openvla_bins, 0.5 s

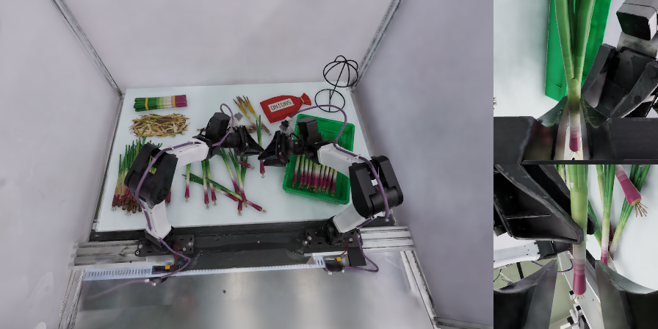R 63 -20 939, -89 8 44, 43 41 80, 42. L 48 -57 966, 87 -1 49, 43 -44 -78, 13. Camera 963, -1 -45 -89

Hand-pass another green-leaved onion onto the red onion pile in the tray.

128 128 129 128 128 128 125 128 128 128 128 128 128 33
